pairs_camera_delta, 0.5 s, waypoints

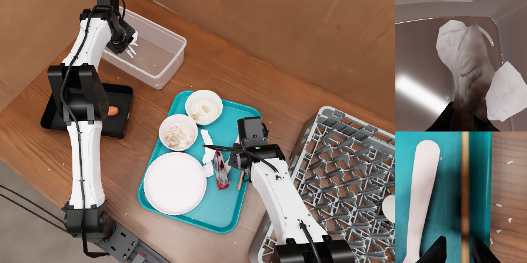R 145 82 764, 8 9 99, 95 29 -10, 19. L -261 -321 911, -1 -11 99, 64 -76 -8, 9. Camera 773, -1 -37 -93

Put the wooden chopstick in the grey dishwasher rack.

R: position x=+1 y=+19 z=+10 rotation rx=-2.3 ry=+0.0 rz=+0.2 grip=-1 | L: position x=+1 y=-3 z=-3 rotation rx=+0.5 ry=+0.6 rz=+0.0 grip=-4
